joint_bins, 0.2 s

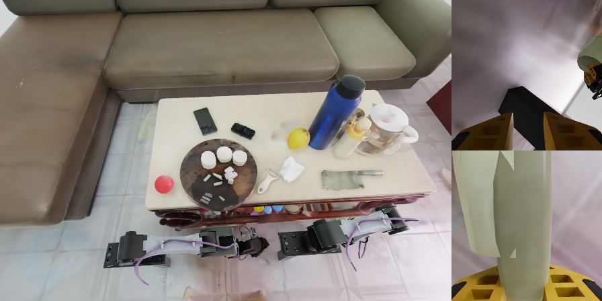R joints -80 189 75 45 -12 -24, 87 -619 61, 26 -31 -91, -80 -60 -3, 16. L joints -86 206 122 47 -3 -113, 47 -218 72, 12 -78 -61, 43 -51 74, 19. Camera -107 -3 1290, 53 -3 -85, -6 -100 0

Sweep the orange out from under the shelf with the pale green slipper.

124 126 130 123 127 124 1 129 128 128 128 129 129 51
